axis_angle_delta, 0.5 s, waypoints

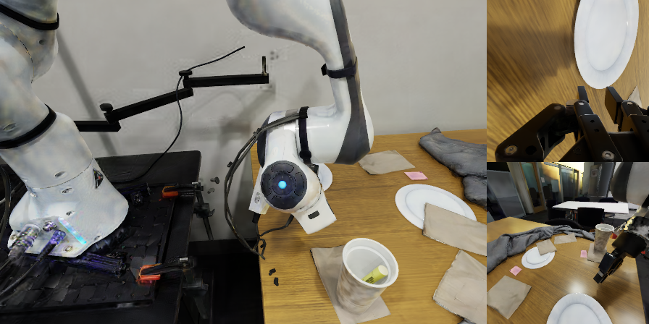R 503 103 71, 34 61 -71, 35 62 70, 26. Camera 327 -367 572, 1 78 -63, 100 -6 -6

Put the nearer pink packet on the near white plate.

position: 0.0 0.0 -0.1; rotation: 0.86 -0.49 0.14 0.5; gripper: 2.6
